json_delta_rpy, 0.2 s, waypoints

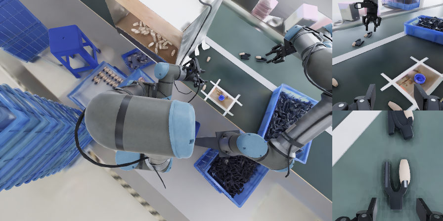R 598 -716 20, 7 43 -90, 98 -18 -1, 60. L 405 -142 166, 8 -88 -47, -99 -10 1, 60. Camera 70 153 854, 21 -7 -98, -9 -99 5

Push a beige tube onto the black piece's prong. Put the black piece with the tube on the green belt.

{"right": {"position": {"x": -1.3, "y": -8.7, "z": 43.4}, "rotation": {"roll": -0.1, "pitch": -0.3, "yaw": 0.2}}, "left": {"grip": 0.69}}
